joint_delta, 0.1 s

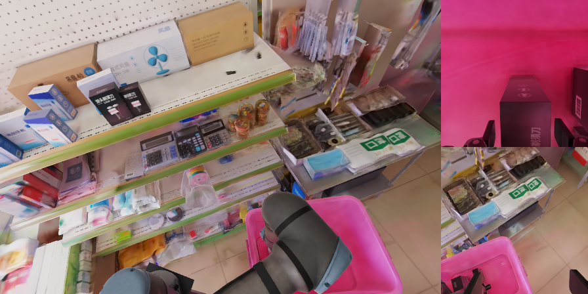R joints -72 -54 -111 -77 81 15, 378 -357 142, 49 -1 -87, 2 -100 2, 88. L joints -132 -179 -91 0 90 114, 307 -150 -770, 0 0 -100, -41 91 0, 64. Camera 71 3 468, 53 31 -79, 31 -94 -16

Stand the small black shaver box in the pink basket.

R500500500500500500501 L503512492497500503500
